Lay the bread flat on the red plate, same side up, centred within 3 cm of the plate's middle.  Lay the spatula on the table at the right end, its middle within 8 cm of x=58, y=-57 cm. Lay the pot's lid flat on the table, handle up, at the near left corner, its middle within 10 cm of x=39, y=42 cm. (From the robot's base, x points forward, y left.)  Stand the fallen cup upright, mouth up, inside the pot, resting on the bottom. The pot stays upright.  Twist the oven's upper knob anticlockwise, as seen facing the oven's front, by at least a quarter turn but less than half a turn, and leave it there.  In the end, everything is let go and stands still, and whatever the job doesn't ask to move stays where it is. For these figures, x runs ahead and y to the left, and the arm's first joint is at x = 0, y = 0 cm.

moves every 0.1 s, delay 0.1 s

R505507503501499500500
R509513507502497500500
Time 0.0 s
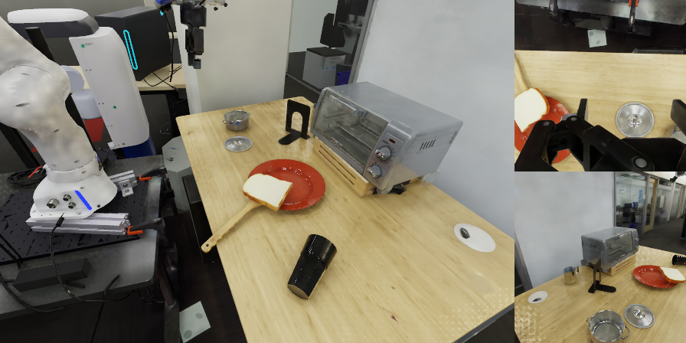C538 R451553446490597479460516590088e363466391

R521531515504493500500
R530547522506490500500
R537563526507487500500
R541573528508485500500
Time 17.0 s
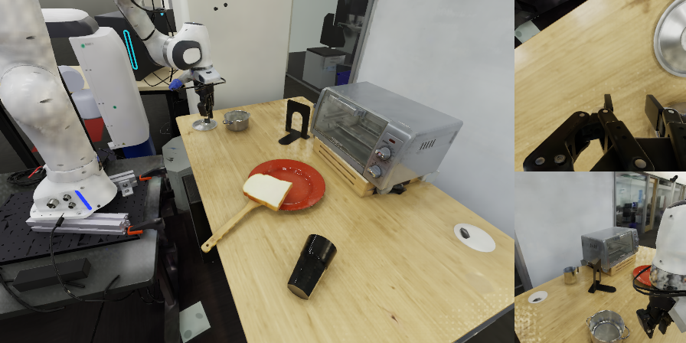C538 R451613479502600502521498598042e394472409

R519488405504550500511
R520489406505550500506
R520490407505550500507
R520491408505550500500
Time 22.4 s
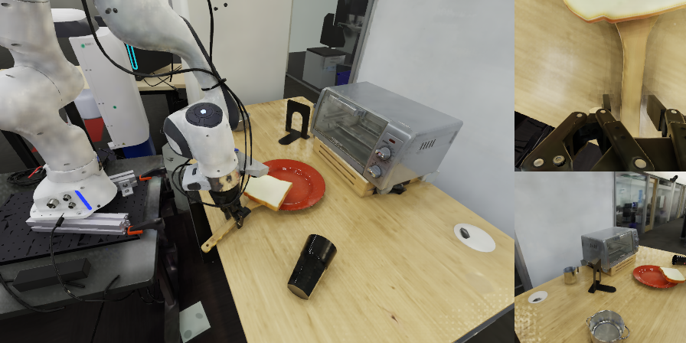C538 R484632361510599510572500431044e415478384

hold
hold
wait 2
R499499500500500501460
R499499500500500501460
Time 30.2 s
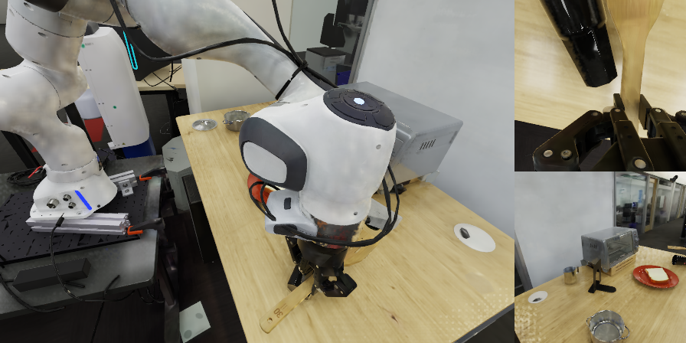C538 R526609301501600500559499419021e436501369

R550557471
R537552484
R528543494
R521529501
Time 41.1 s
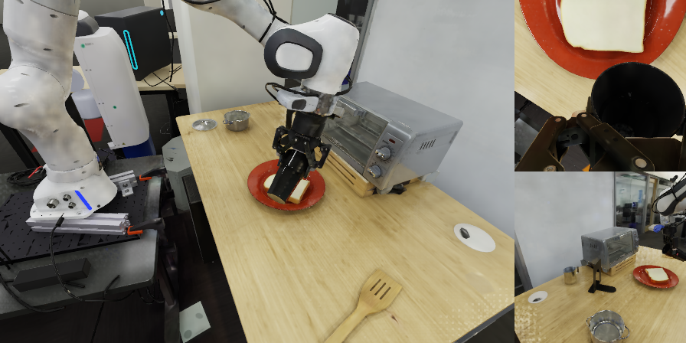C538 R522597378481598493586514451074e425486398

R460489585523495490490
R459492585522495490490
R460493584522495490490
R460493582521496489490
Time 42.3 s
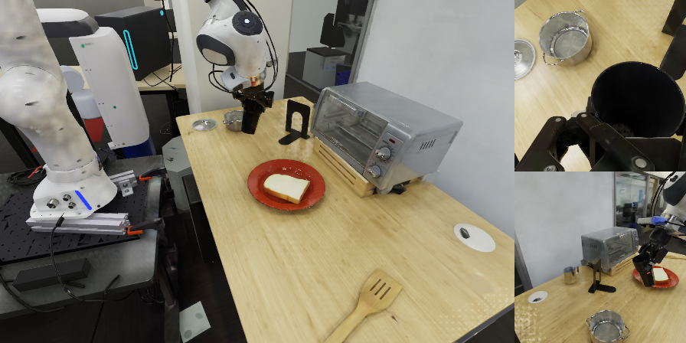C538 R496589460504582558595513473074e398471399

R468505571516499487490
R470506571514500487490
R473509571513500488490
R475513568509501490490
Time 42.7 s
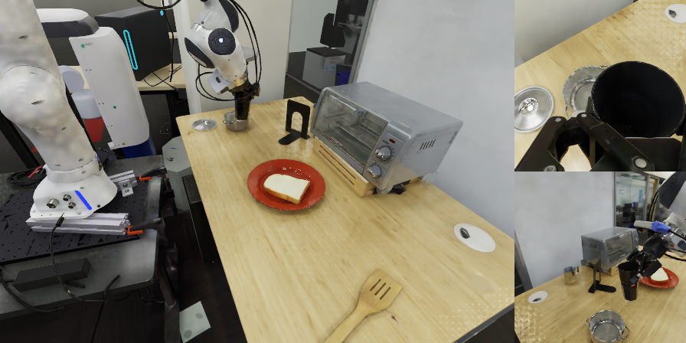C538 R486587487512566574597507478074e396471404

R479515567505501492490
R488516552501502495490
R494516539498502497490
R502516518496503498490
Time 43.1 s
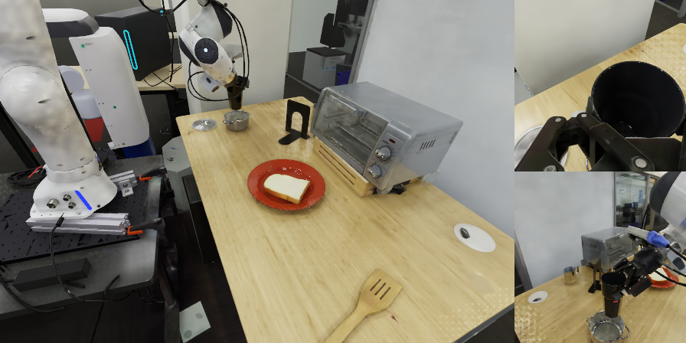C538 R477586508515557581598502480074e397473409

R506516503496503499490
R508515495496503499490
R507515492496503499490
R506514491496503499490
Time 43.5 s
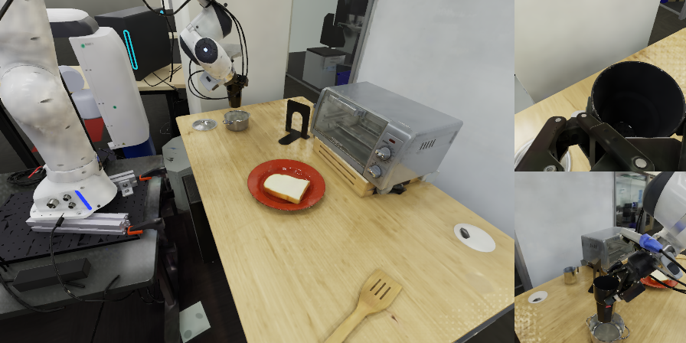C538 R477587513516557581598502480074e399474412

R506514491495503499490
R505512492496502499490
R503508496
R501504498
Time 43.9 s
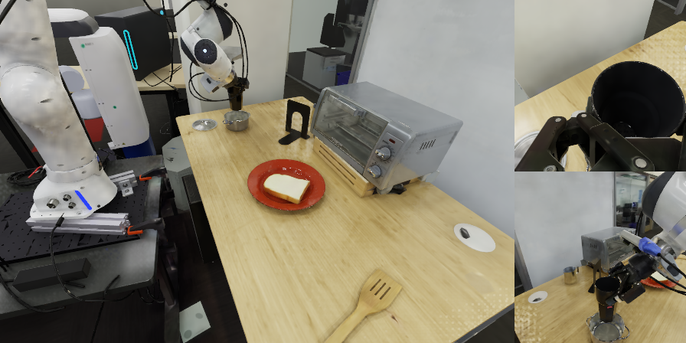C538 R478590511518559579597501478074e400475413

hold
hold
hold
hold
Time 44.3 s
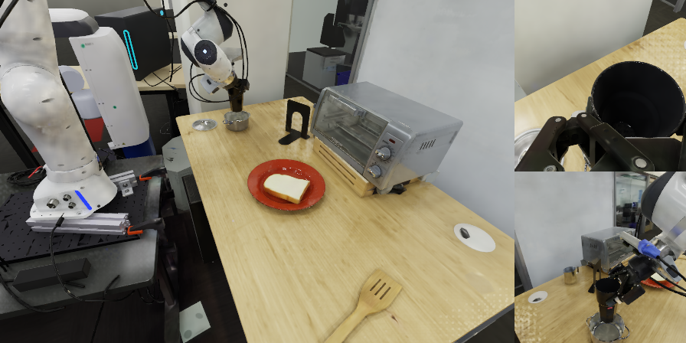C538 R478591511518560578597500477074e400475413

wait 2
R500504500
R500509500
R499524500
R499537500
R500546500
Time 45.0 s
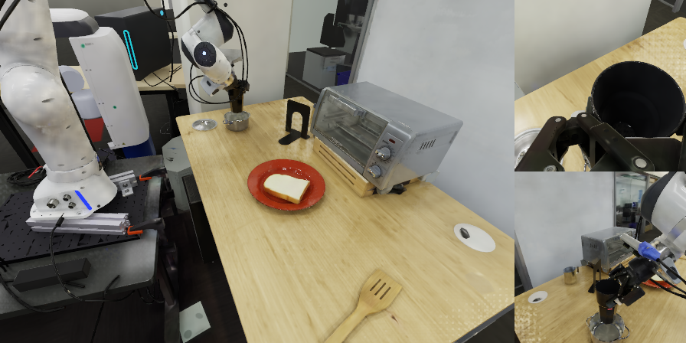C538 R478593510519560578597500477074e401476414

R501548502
R502540504
R503530505
R503518506
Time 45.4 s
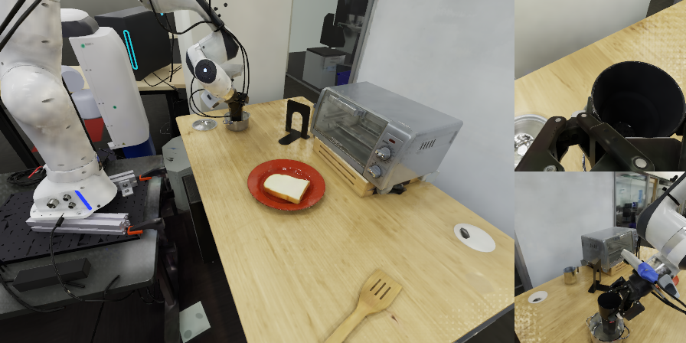C538 R478606509519561577597500476074e407480418

R502509506
R501503505
R501500504
R500499504
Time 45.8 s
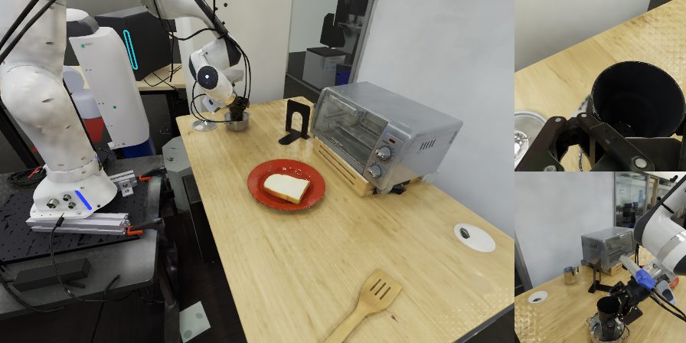C538 R478610510519561577597499477074e409482420

R500499503
R499500503
R499501502
R500501501
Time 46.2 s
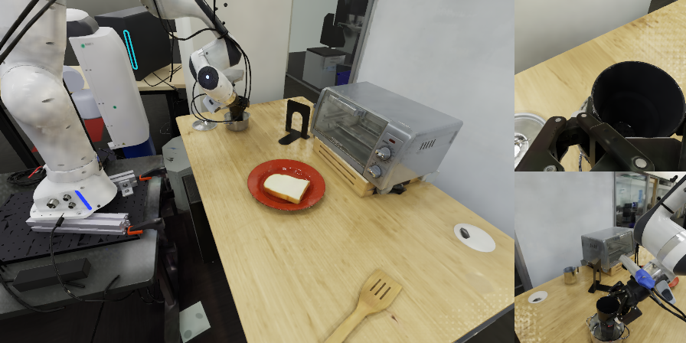C538 R478610511519560578597500477074e409482420

hold
hold
hold
hold
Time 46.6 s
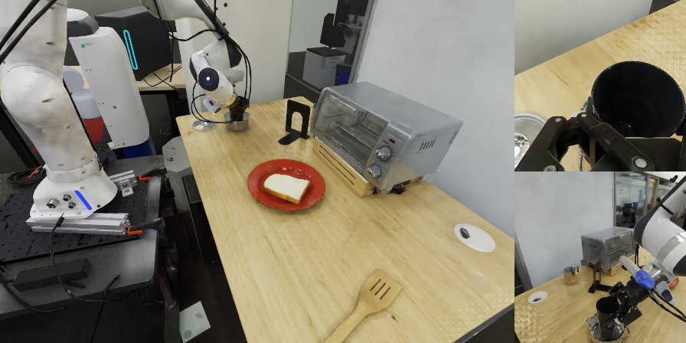C538 R478610511518560578597500477074e409483421

R500499500500500500515
R500499500500500500515
R500500499500500500515
R500500499500500500508
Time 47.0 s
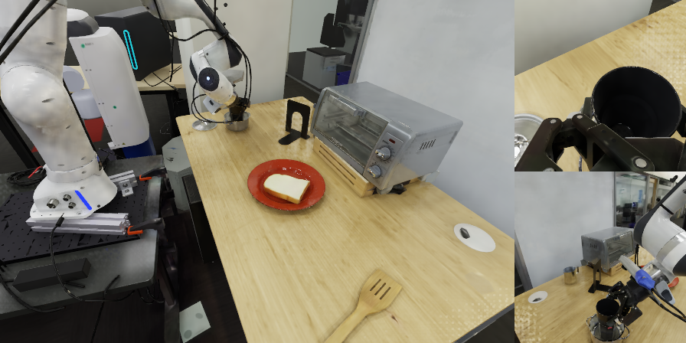C538 R478610511518560578597500477084e409483421

R498495495
R497490490
R495476479
R492462468
R492453455500501501500
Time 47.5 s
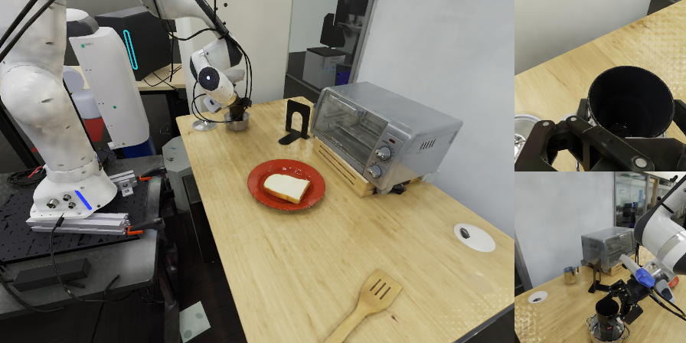C538 R479608509519559578597499477088e408481419

R493449446501502503500
R506457435503509507491
R519468427505515510491
R532479421508524515485
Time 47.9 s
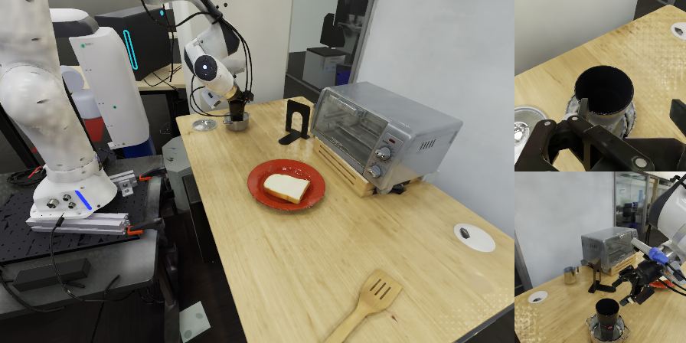C538 R483597496522559578596500472083e402475410

R540488419511530519492
R545491421514534521485
R547492423517536521492
R549491425520537520485
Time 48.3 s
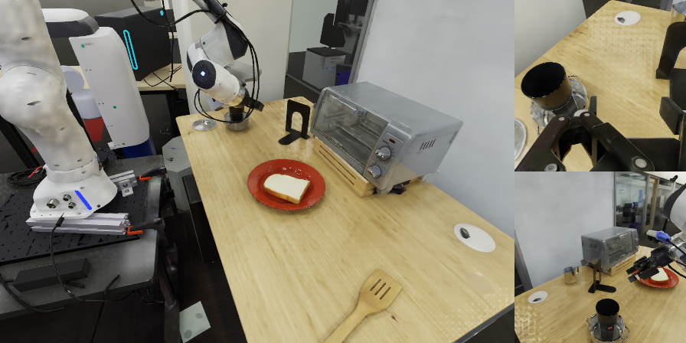C538 R498594472537556574582518446066e401472403

R549492426522537520491
R551493426524536520486
R552496427525535519494
R555498428527534518493
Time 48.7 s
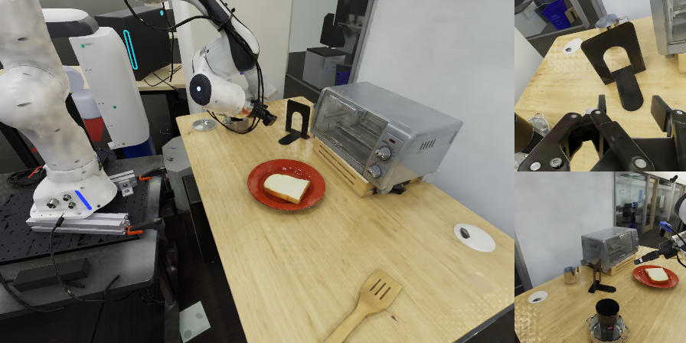C538 R515591448555548568553543427050e404473398

R558499429529533517500
R560500429531532516500
R562501429532531515500
R563502429533530514500
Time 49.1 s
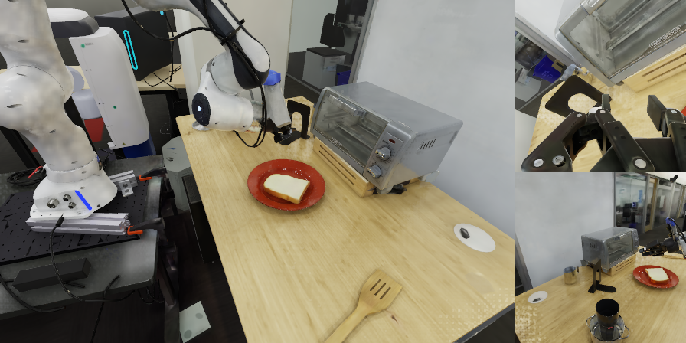C538 R531588425571539559520569430045e410475394

R564502429535529513500
R564502429536528512500
R564502429538527510500
R563503431536524508500
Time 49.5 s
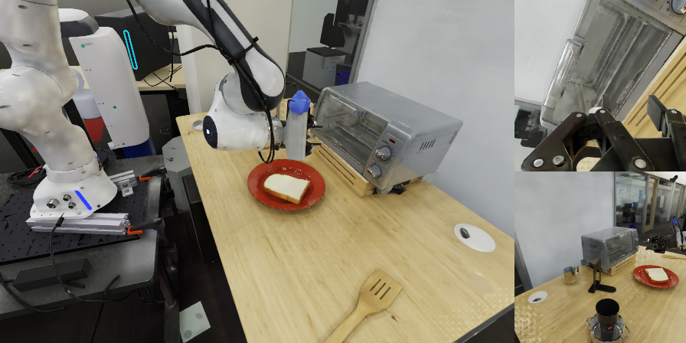C538 R549587402583529547494589455045e419481390

R562503433534521507500
R551505447525514505500
R540505462518509504500
R526505481512505503500
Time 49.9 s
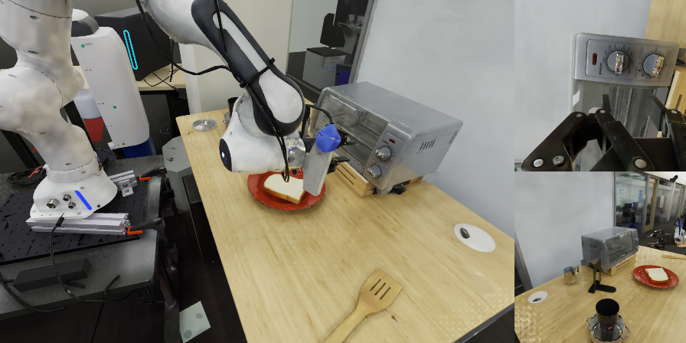C538 R564586382591521536484597484045e428488386

R515504494508502503500
R508503502505501502500
R505502504504500502500
R503502504503500502500
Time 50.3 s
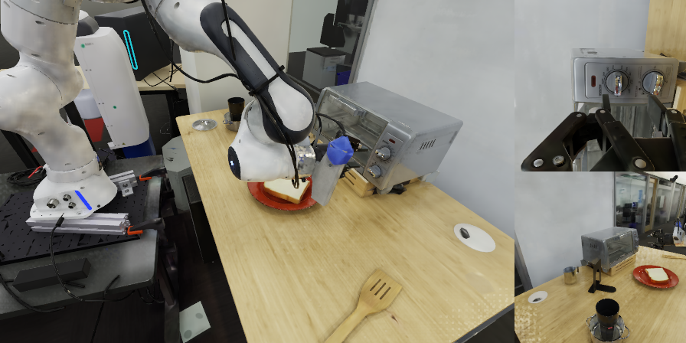C538 R569587378592520535483598490045e431491384

R502502504503500502500
R501503503502500502500
R501503501
R500502499
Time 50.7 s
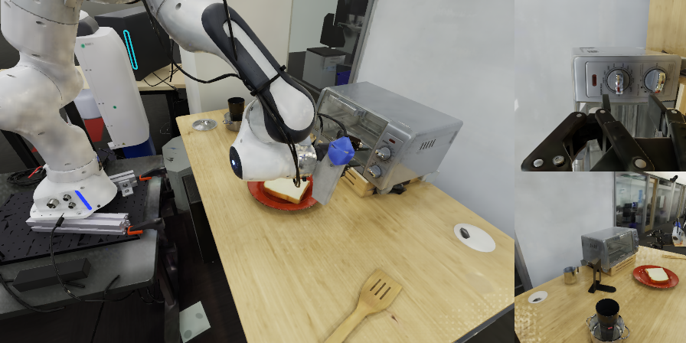C538 R569587379592519535482598493045e432492384

R500501498
hold
hold
hold
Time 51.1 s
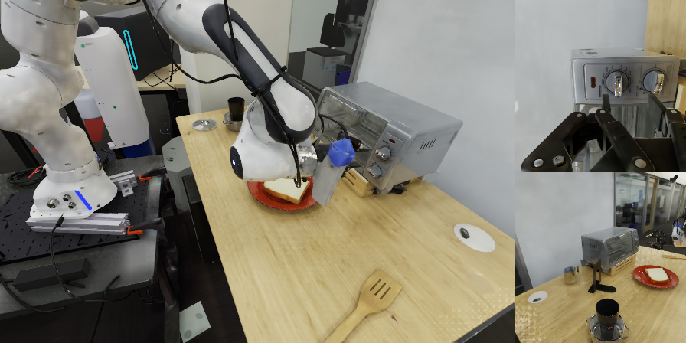C538 R570587378592520535481598493045e432492384

hold
hold
hold
hold
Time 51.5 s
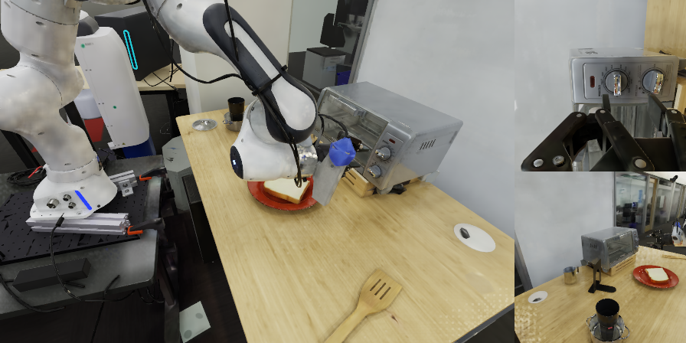C538 R570587379591520535481598493045e432492384

R507500504500500500496
R515501507500500500495
R530503513499500499489
R543507518499500499494
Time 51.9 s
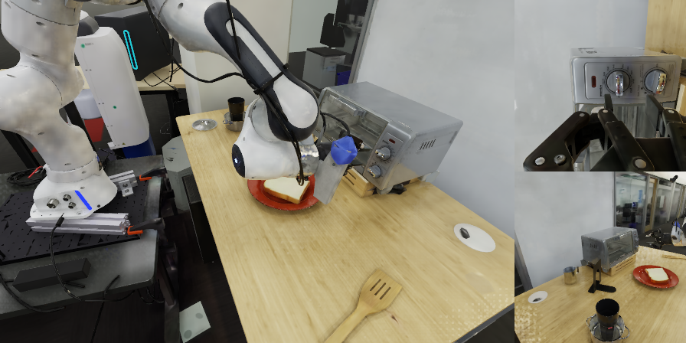C538 R571587380591520535481598493040e433493384

R545511518499500499495
R544513517
R534513512
R525510508
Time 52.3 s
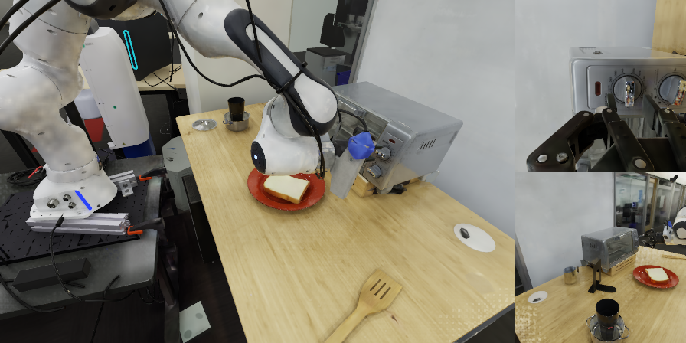C538 R581588384591520536482598492034e437499385

R516507504
R510504502
R506502502
R504502502
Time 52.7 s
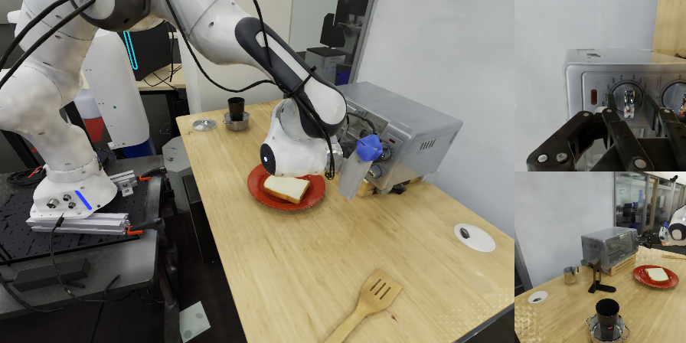C538 R586589385591520536482598491034e440503385

R503502502
R502502502
hold
hold
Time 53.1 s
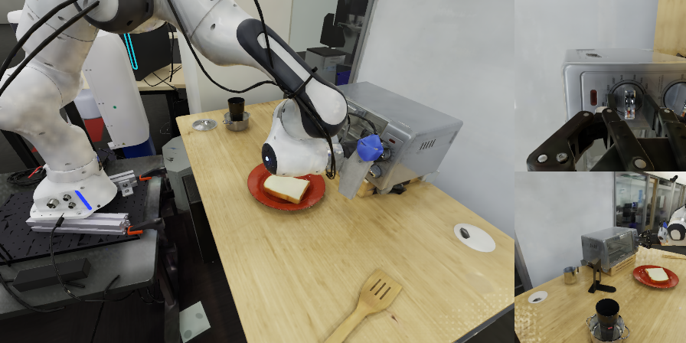C538 R587590386591520535482598492034e441504386

R500500498
R499499498
hold
hold
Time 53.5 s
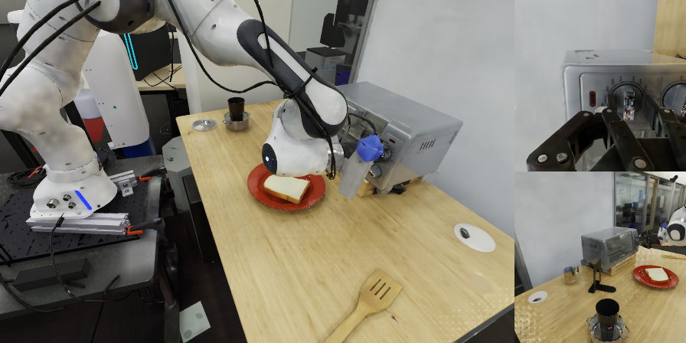C538 R587590386592520535482598492034e441504386

hold
hold
R499499501500500500466
R499499501500500500466
R499499500500500500469
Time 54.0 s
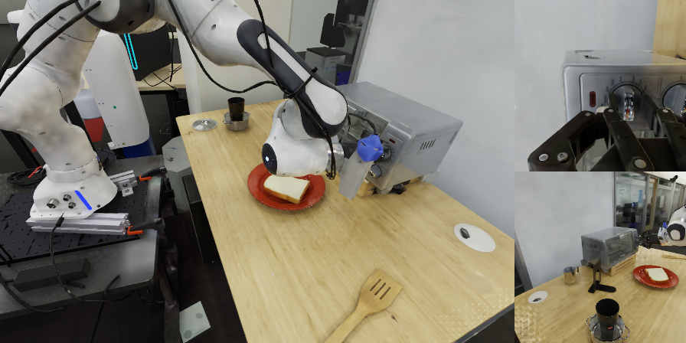C538 R587590386592520535482598492027e441504386

R499499500500500500479
R499499500496499498488
R499499500491498497488
R499499500480496492488
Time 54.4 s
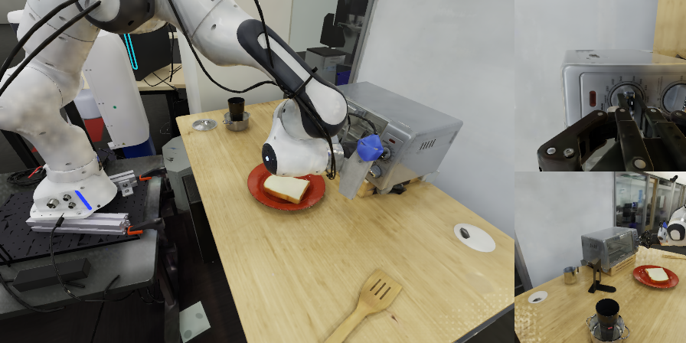C538 R587590386592520535482598490013e441504387

R499499500470493488490
R499499500460491484490
R499499500453489481490
R499499500449488479490
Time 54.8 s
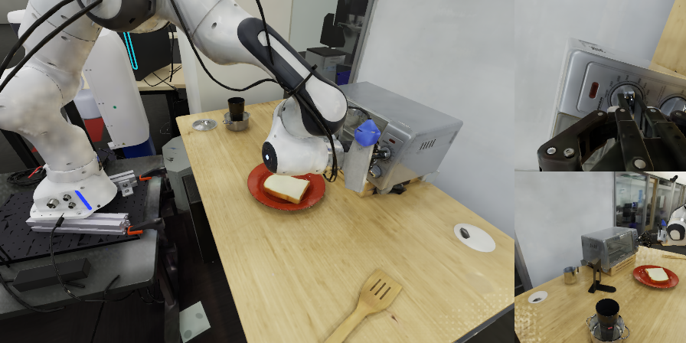C538 R587590386591521534494592460012e441504389

R499499500448487478490
R499499500447487478490
R499499500447487478490
R499499500447487478490
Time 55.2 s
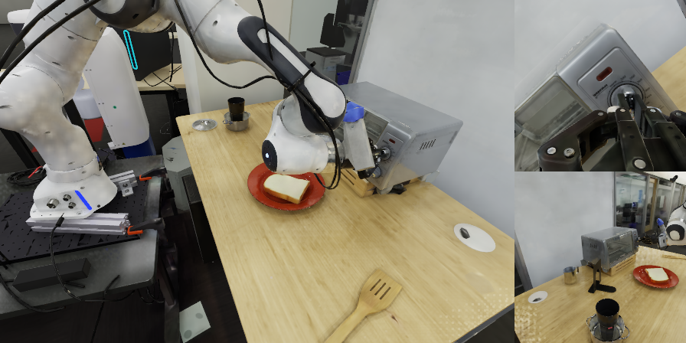C538 R587590386592522534516557420012e441504393

R499499500447486477490
R499499500447486477490
R499499500447486478490
R499499500450487479490
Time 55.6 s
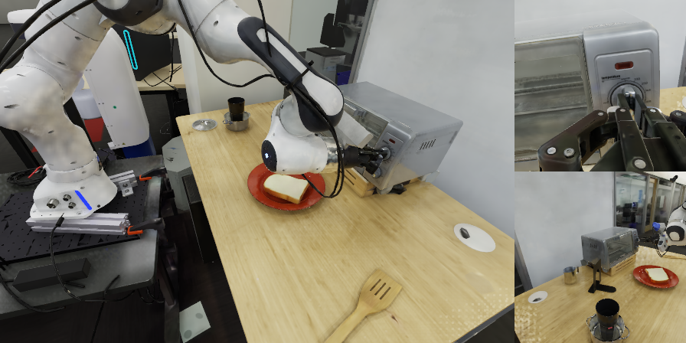C538 R587590386592521534534503406012e441505397

R499499500454488481490
R499499501464490485490
R499499501474492489490
R499499501485495493490
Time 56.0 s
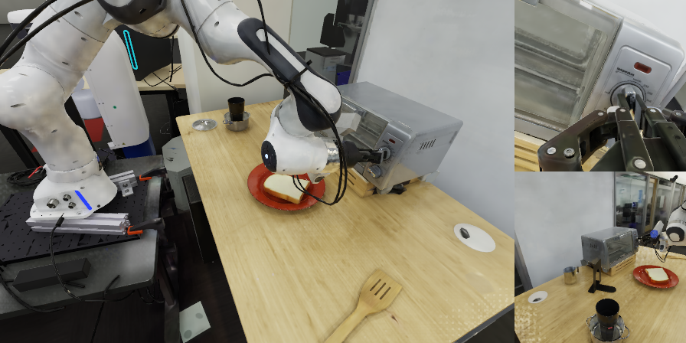C538 R587590386592521533540457419012e441506400

R499499501492496495490
R499499501496497497490
R499499501498498498490
hold
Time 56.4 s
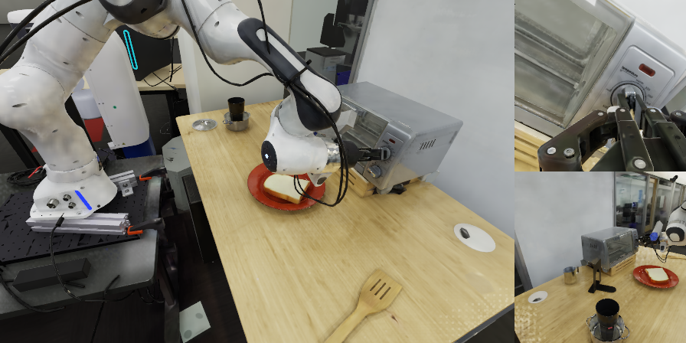C538 R587590386592521534540448425012e441507401

hold
hold
hold
hold
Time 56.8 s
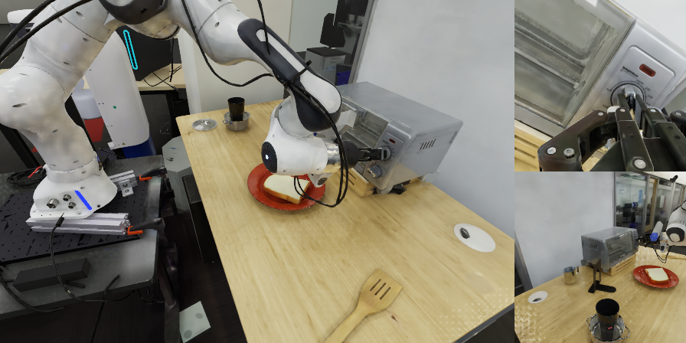C538 R587590386592521534540447425012e442507401

hold
hold
hold
hold
R499499501500500500519
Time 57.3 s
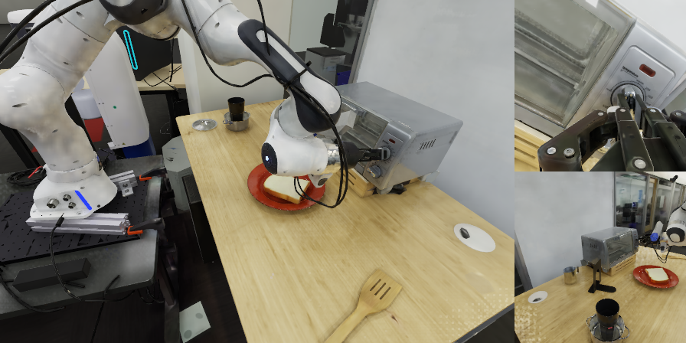C538 R587590386592521535540447426012e442507401

R499499500500500500519
R494498499500500500519
R489498495500500500510
R474496489500501501514
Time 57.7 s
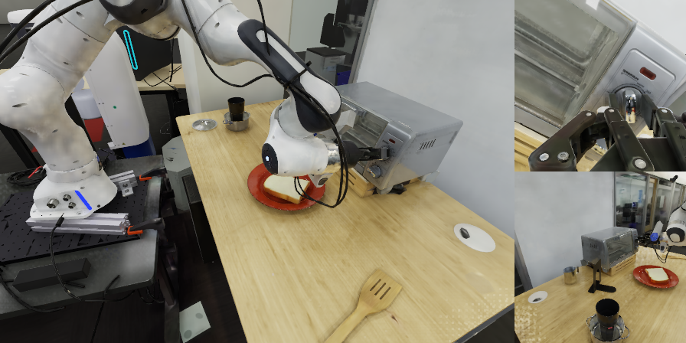C538 R587590386591520535540447426031e441506401

R461492484500501501513
R448489479500501501540
R438486478500500501532
R443487482500500501540
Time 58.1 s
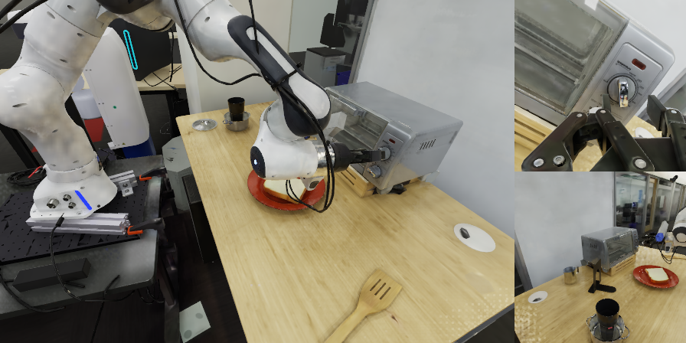C538 R579588381592519535539446426049e438501399

R451488488500500502534
R467492495500500502525
R479495500500499502515
R488498501500499501505
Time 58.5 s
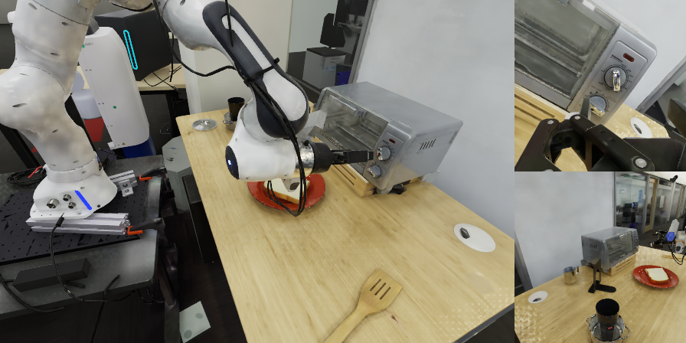C538 R567585377592519534539447425086e432493397

R493500502
R495502501
R496502500
R497500500
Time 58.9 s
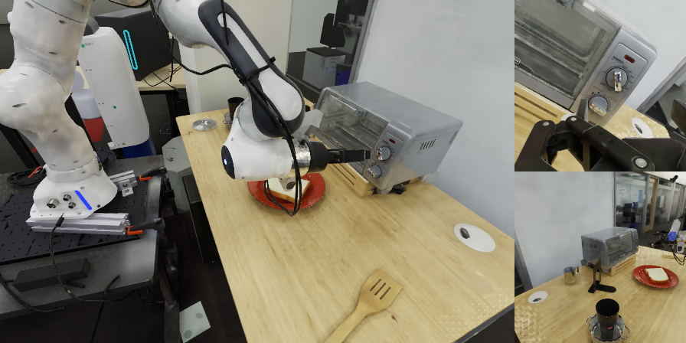C538 R565585377592519535540447425088e431491397

R498499500
hold
hold
hold
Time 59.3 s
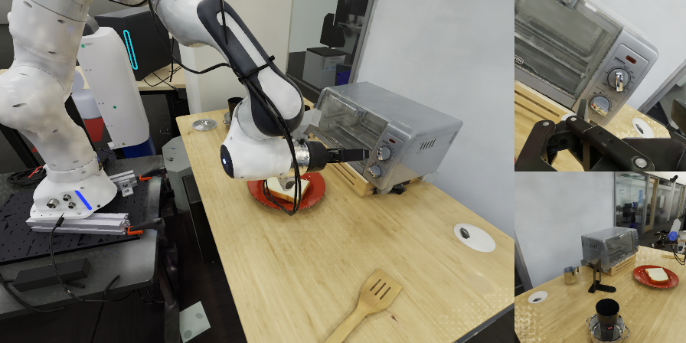C538 R565585378591519536540447426088e430491396

R500502499
R500502499
R501502499
hold
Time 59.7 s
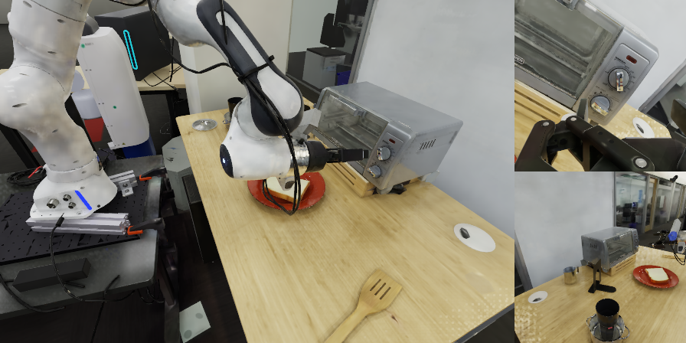C538 R564585378591520536540447426088e430491396

R501500498
R501499498
hold
hold
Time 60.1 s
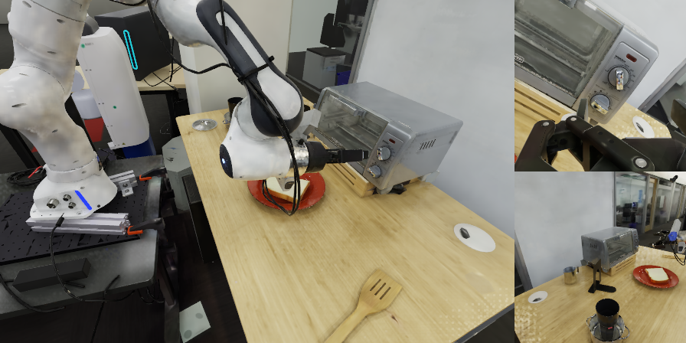C538 R564585377591520535540447425088e430491396

hold
hold
hold
hold
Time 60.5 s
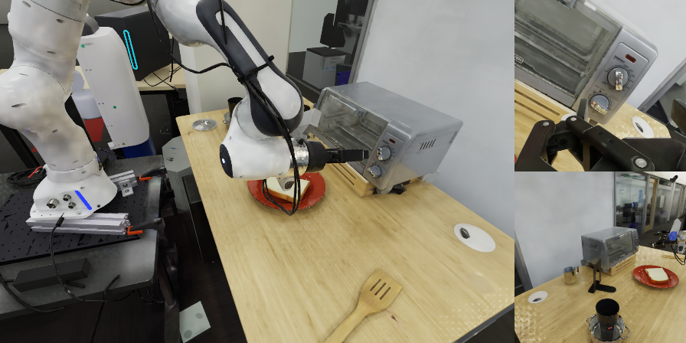C538 R564585377591520535540447425088e430490396

hold
hold
hold
hold
